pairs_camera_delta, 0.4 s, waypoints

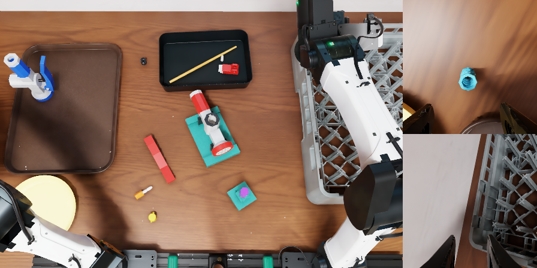R 312 -232 757, 58 -41 71, 19 91 37, 24. L -551 103 841, -22 43 88, -43 -85 30, 51. Camera 898, 0 -34 -94

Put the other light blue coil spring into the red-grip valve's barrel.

R: position x=+0 y=+0 z=+0 grip=+1 | L: position x=-3 y=+4 z=+12 rotation rx=+0.4 ry=+0.3 rz=-0.1 grip=+1
